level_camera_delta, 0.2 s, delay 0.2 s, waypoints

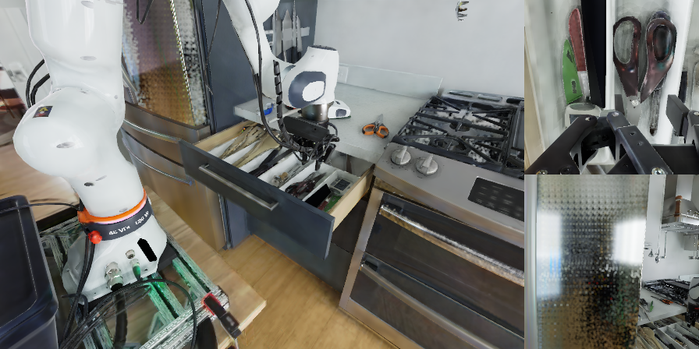R 149 457 694, 1 100 2, -75 -1 67, 45. Camera 426, -1 58 81, 100 2 0

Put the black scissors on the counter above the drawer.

R478519483498506500501
